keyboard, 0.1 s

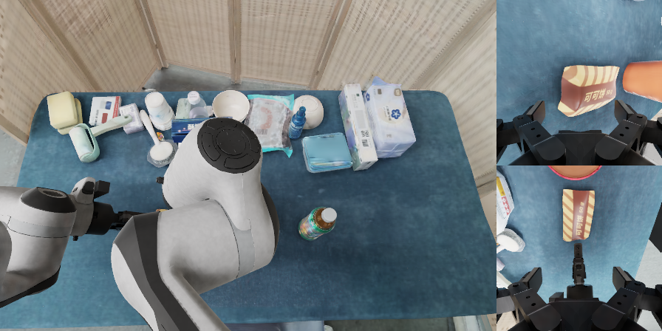R -138 577 128, -38 92 0, -1 0 -100, 85. L -252 784 127, 68 74 1, 74 -68 2, 85. Camera 841, 2 94 35, 100 -2 0

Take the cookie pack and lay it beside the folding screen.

L> a4 r7 x1
